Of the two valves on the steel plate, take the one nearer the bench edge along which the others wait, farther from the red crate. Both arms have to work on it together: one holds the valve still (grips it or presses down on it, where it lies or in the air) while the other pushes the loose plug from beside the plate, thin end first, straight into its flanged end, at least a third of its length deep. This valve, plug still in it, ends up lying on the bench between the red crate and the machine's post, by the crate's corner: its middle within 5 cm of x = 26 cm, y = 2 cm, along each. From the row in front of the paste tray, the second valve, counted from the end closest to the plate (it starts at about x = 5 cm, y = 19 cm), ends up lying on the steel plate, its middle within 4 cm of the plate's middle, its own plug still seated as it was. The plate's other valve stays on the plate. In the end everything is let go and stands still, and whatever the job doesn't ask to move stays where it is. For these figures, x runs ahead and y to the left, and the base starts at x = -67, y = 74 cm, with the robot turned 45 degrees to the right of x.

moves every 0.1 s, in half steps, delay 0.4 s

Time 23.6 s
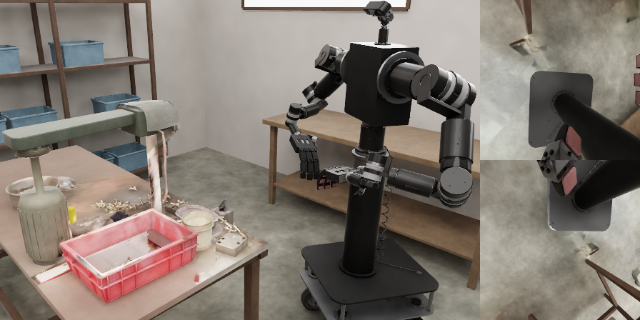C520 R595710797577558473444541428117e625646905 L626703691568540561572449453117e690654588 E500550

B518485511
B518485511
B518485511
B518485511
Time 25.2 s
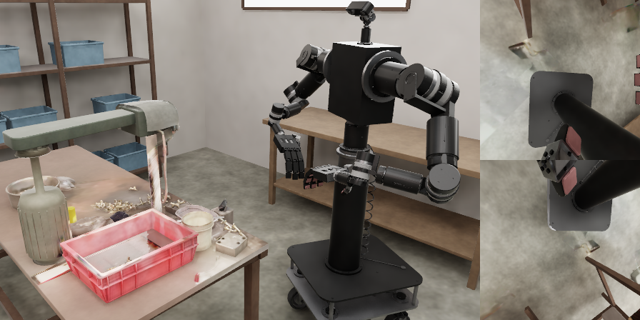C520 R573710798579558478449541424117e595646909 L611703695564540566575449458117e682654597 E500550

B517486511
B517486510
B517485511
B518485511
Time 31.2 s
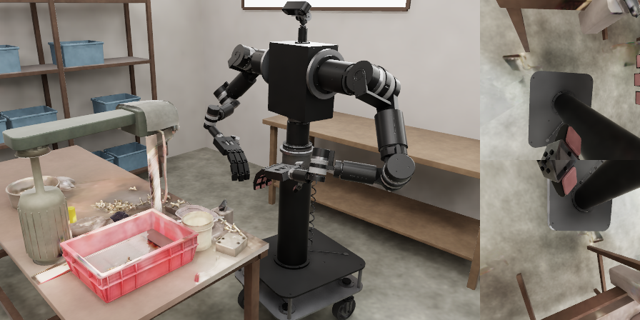C520 R493710791581558499469541414117e487646904 L557703701545540580583449479117e649654624 E500550

B517485511
B517485511
B517485511
B517485511
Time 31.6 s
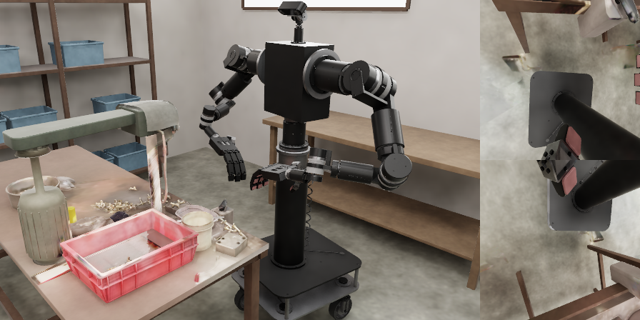C520 R488710790582558500471541413117e479646902 L552703700544540581584449480117e646654625 E500550

B517485511
B517485511
B517485511
B517485511
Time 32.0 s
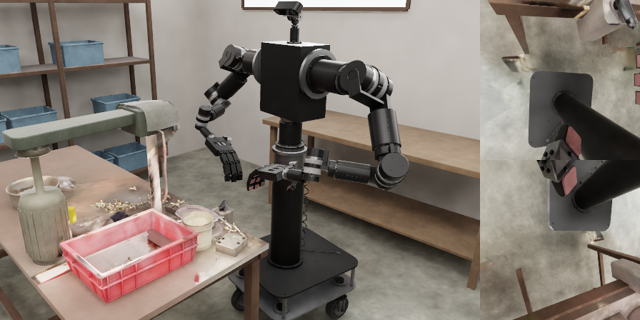C520 R482710788581558501473541413117e472646901 L549703700542540581584449482117e644654627 E500550

B516485511
B516485511
B516485511
B517485511
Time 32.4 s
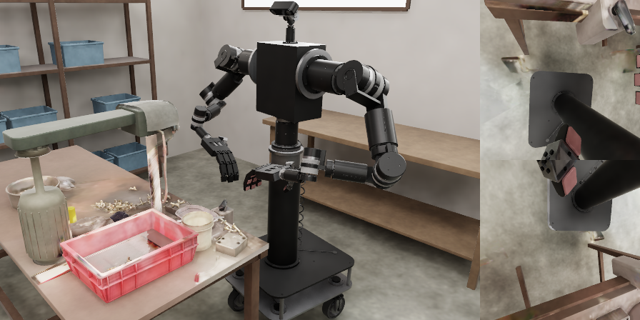C520 R477710787581558503474541412117e465646899 L545703700541540582584449483117e642654628 E500550

B517484511
B517484511
B517484511
B517485511
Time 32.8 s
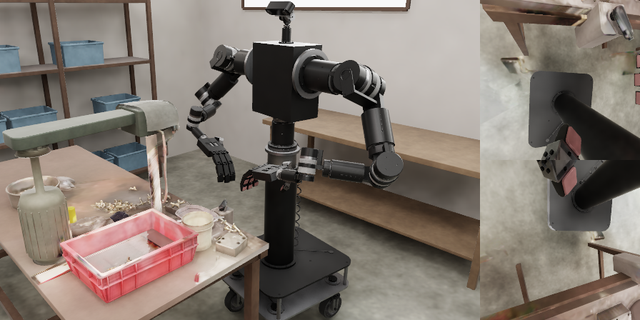C520 R472710786581558504476541412117e458646897 L541703700540540583584449485117e639654630 E500550

B517485511
B517485511
B516485511
B516485511
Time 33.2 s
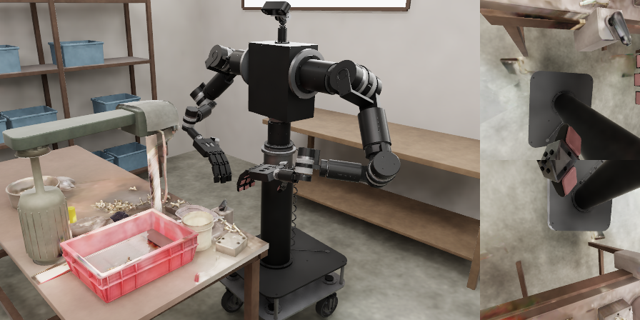C520 R467710784581558506477541412117e451646896 L538703699538540583585449486117e637654631 E500550

B516485511
B517485511
B517485511
B517485511
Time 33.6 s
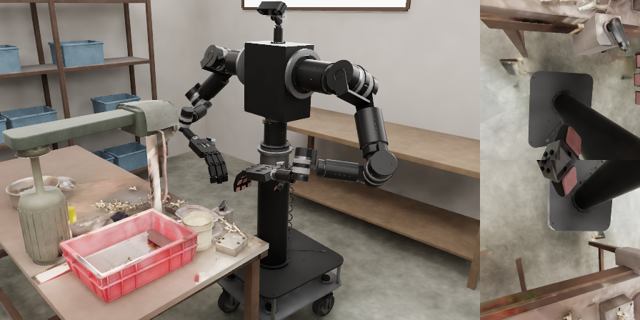C520 R462710782581558507479541411117e443646893 L534703699537540584585449487117e634654632 E500550

B517485511
B516485511
B516485511
B516485511
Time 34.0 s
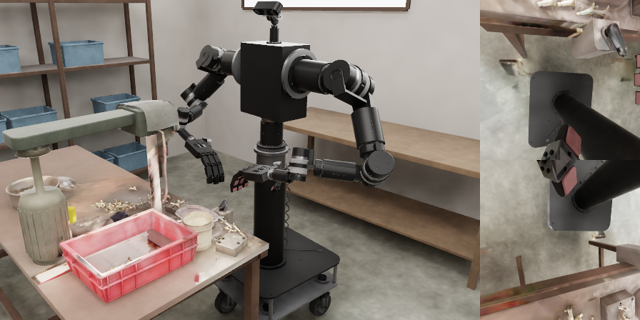C520 R457710781581558508480541411117e437646891 L530703698535540585585449489117e632654633 E500550

B516485511
B517484511
B517484511
B517484511
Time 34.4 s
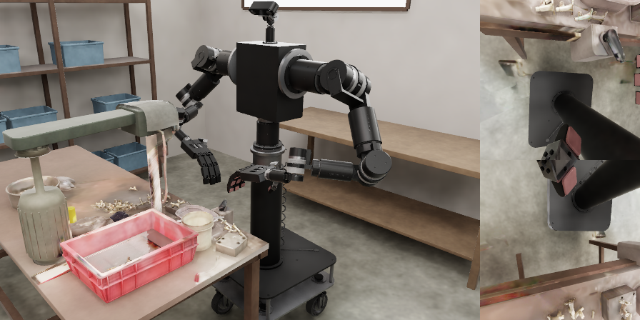C520 R452710779581558510482541411117e430646889 L527703698534540585585449490117e629654635 E500550

B517485511
B516485510
B516485510
B516485511
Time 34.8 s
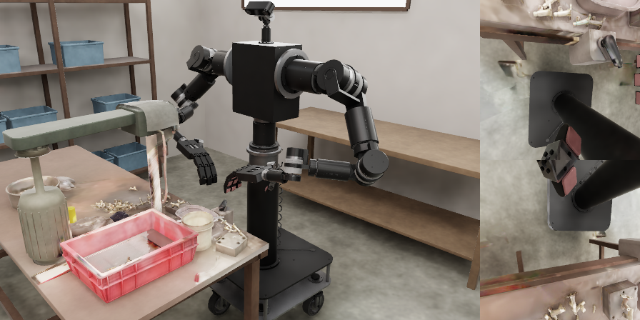C520 R446710777581558511483541410117e423646887 L523703697532540586585449492117e626654636 E500550

B516485511
B517485511
B517485511
B517485511
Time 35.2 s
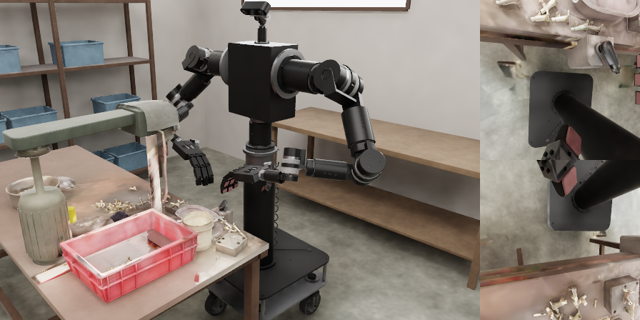C520 R441710775581558513485541410117e416646885 L519703696531540586586449493117e624654637 E500550

B516485511
B516485511
B516485511
B516485511
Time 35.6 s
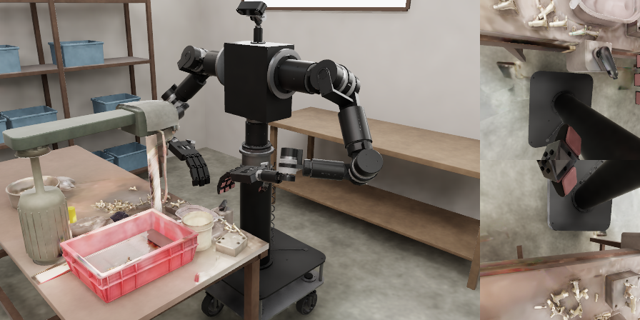C520 R436710773580558514486541410117e409646882 L516703696529540587586449495117e621654638 E500550

B516485511
B517485511
B517485511
B517485511
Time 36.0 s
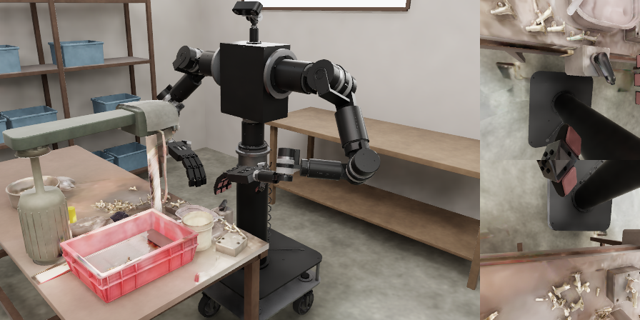C520 R432710771580558515488541410117e402646879 L512703695528540587586449496117e618654639 E500550

B517485511
B516485511
B512488508
B508491506
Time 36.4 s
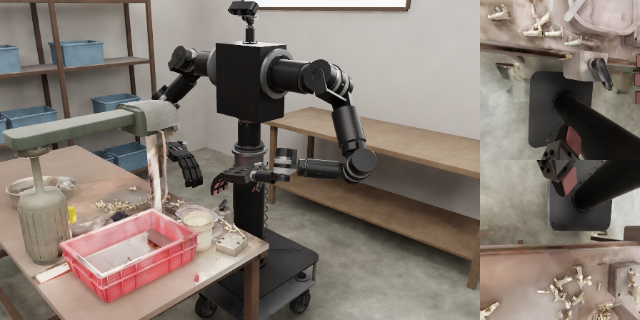C520 R427710768580558517489541409117e396646877 L508703694526540588586449498117e616654640 E500550

B505494504
B503496502
hold
hold
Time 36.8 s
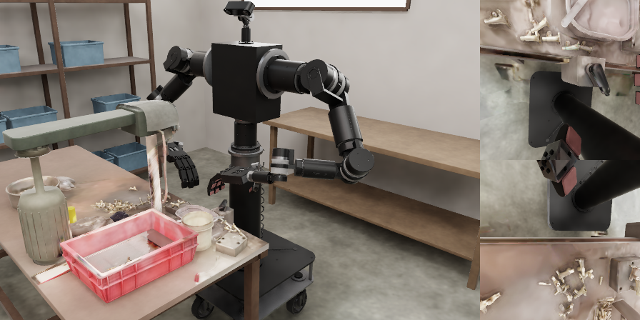C520 R422710766580558518491541409117e389646874 L505703693525540588586449499117e613654641 E500550

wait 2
R489502494497500503500 L490504501501504501500
R479502487497500506500 L483508503504506501500
R483502489 L486506503
R483502489499500504500 L486506503503502500500
R479502487497500506500 L483508503503504500500
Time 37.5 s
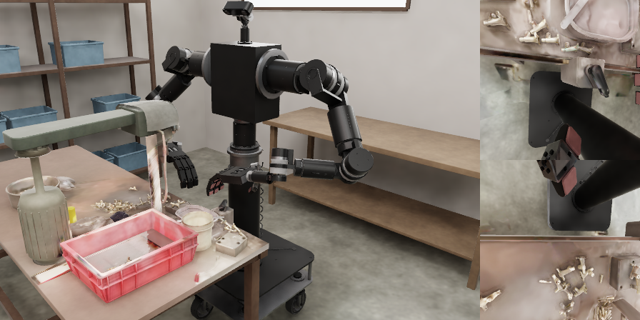C520 R421710766579558518491540409117e388646873 L504704693525540588586449499117e612654641 E500550

R477504486499500504500 L482508504504506499500
R477504486499500504500 L482508504506506500500
R477502486497500506500 L480508503504504501500
R477502486500500506500 L482508504504504499500
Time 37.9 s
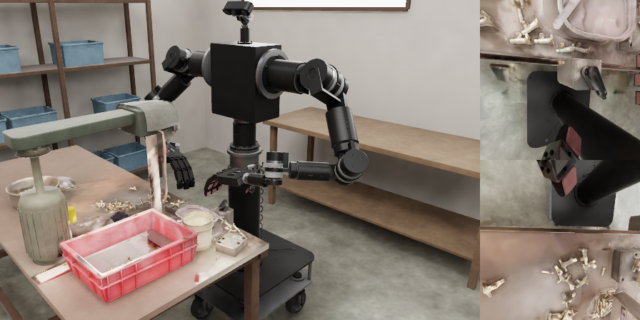C520 R416711763577562517489539408117e386646871 L501705694528538588586449495117e607655640 E500550

R477504486500500506500 L482508504504504499500
R479504484497500506500 L480508503504504501500
R479504484499500504500 L480508503504506501500
R477502486499500504500 L480508503504506499500
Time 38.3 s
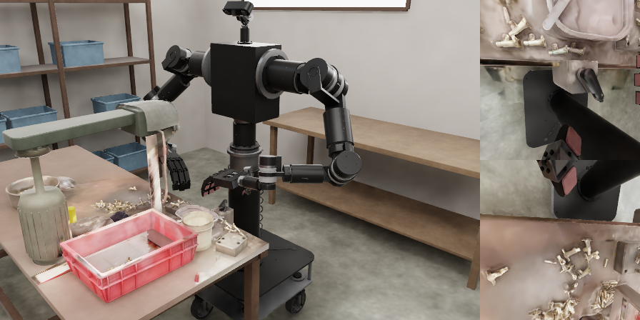C520 R411711760575565516488537408117e385646869 L497707694531535588586449490117e600656640 E500550

R477502486497500506500 L480508503504504499500
R479504484500500506500 L482508504503504500500
R479504484500500506500 L482508504503504500500
R482502487 L486506503503504500500
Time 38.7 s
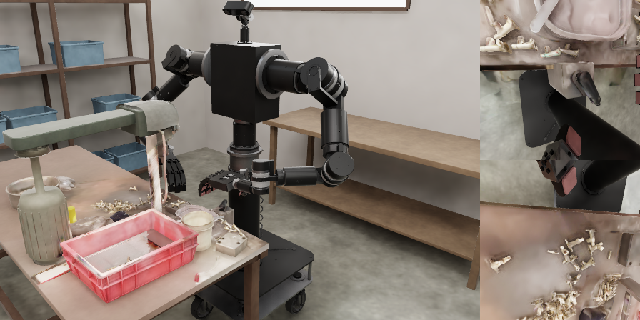C520 R406712757572568516486536408117e383647866 L493709695535532588585450485117e593657640 E500550

R483502489497498503500 L486506503504504499500
R480504486499498504500 L483508503504504499500
R479504484499500504500 L480508503503504500500
R478504483499500504500 L480508503503504500500
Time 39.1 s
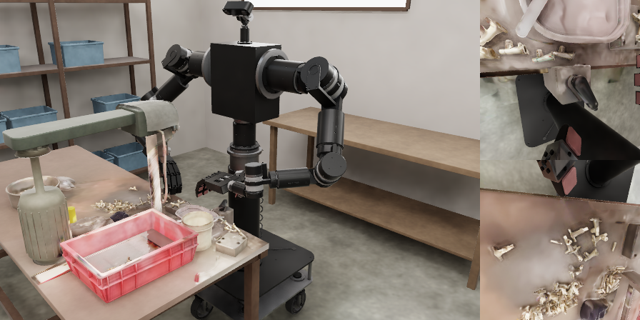C520 R401713754569571515485534407117e382647863 L489711696538529588584450481117e586658640 E500550

R479504484500500506500 L482508504504504499500
R479504484 L482508504506504500500
R479504484499500504500 L482508504
R487502490 L489504503501502499500
